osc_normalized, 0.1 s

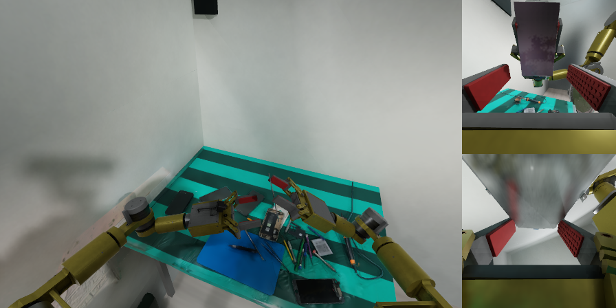R 480 -116 361, 0 81 58, -100 0 0, 68. L 477 -78 282, 1 -97 23, -100 -1 1, 83. Base. Camera 57 0 776, 81 0 -58, 0 -100 0

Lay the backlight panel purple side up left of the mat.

[0.002, 0.000, 0.002, 0.000, 0.000, 0.000, -0.47, 0.008, -0.024, 0.028, -0.013, 0.001, 0.001, -1.00, 0.000, 0.000, 0.000]
